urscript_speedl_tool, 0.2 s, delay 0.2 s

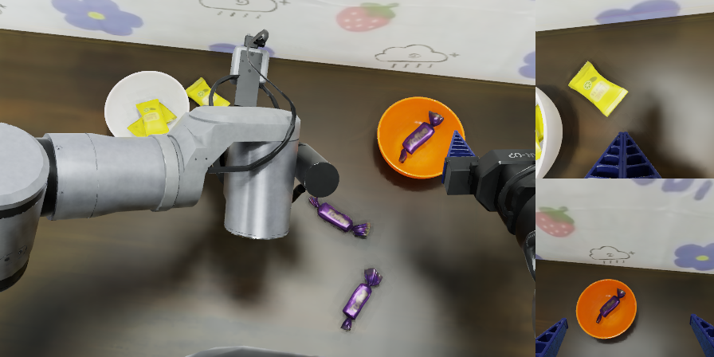R 254 650 280, -3 59 81, 100 1 3, 103. L -53 840 381, -16 79 59, 97 24 -6, 2. Camera 880, 0 94 34, 100 0 0

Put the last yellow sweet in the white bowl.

speedl(in_tool([0.000, 0.000, 0.000, 0.00, 0.00, 0.00]), a=5) # right
rq_move(0) # right
speedl(in_tool([0.027, -0.030, 0.036, 0.02, -0.04, 0.68]), a=5) # left
rq_move(251) # left
